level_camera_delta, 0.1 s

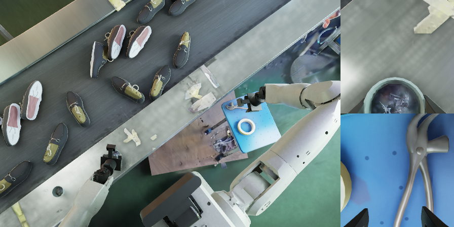R 442 1420 483, -24 97 -5, -14 1 99, 49. L -288 1376 199, 7 81 59, 99 0 -12, 50. Camera 1404, 0 95 30, 100 0 0

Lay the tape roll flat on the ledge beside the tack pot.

R511489482499500513494 L500500500500500500488
